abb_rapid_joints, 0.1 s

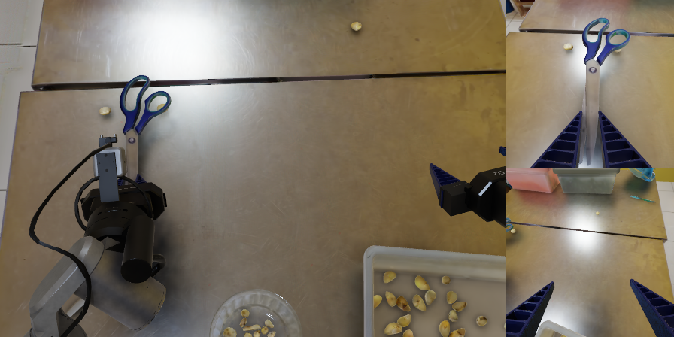R joints -17 -46 -27 -131 -60 92 -81, 432 -312 231, 75 23 -61, 26 -96 -4, 103. L joints -21 26 -28 -115 -9 77 40, 485 177 40, 78 9 -61, 12 -99 0, 23. Camera 145 -7 864, 40 -2 -92, -1 -100 2
T_ROB_R: MoveAbsJ [-17.2,-45.7,-27.1,-131.4,-60.1,91.8,-80.8], vmax, fine, tool0;
T_ROB_R: g_MoveTo 103.4;
T_ROB_L: MoveAbsJ [-21.2,26.1,-27.8,-114.9,-8.8,76.9,40.4], vmax, fine, tool0;
T_ROB_L: g_MoveTo 23.3;

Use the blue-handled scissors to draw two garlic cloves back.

T_ROB_L: MoveAbsJ [-22.4,25.4,-25.4,-118.4,-7.2,81.4,43.5], vmax, fine, tool0;
T_ROB_L: g_MoveTo 0.0;
